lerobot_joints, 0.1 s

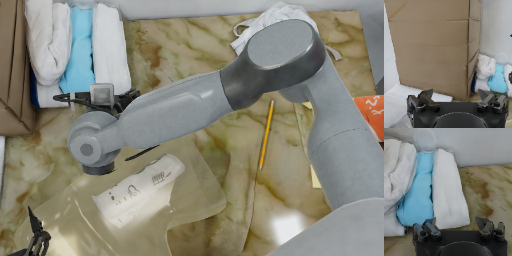R joints 12 70 -76 83 127 24 76, 609 -92 80, 60 -29 -74, -48 -88 -5, 80. L joints 97 -74 -34 -130 -10 18 1, 420 214 206, 96 -14 -25, -15 -99 -2, 89. Camera 119 -5 1056, 30 -18 -94, -52 -85 0
{"right_j1.pos": 11.9, "right_j2.pos": 70.4, "right_j3.pos": -76.3, "right_j4.pos": 82.6, "right_j5.pos": 127.4, "right_j6.pos": 23.7, "right_j7.pos": 76.2, "right_grip.pos": 90, "left_j1.pos": 97.4, "left_j2.pos": -74.1, "left_j3.pos": -34.1, "left_j4.pos": -130.0, "left_j5.pos": -10.3, "left_j6.pos": 18.1, "left_j7.pos": 1.5, "left_grip.pos": 100}

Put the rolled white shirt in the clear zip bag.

{"right_j1.pos": 11.7, "right_j2.pos": 70.6, "right_j3.pos": -76.4, "right_j4.pos": 82.2, "right_j5.pos": 127.5, "right_j6.pos": 23.8, "right_j7.pos": 75.8, "right_grip.pos": 91, "left_j1.pos": 97.4, "left_j2.pos": -74.1, "left_j3.pos": -34.1, "left_j4.pos": -130.0, "left_j5.pos": -10.3, "left_j6.pos": 18.1, "left_j7.pos": 1.5, "left_grip.pos": 100}
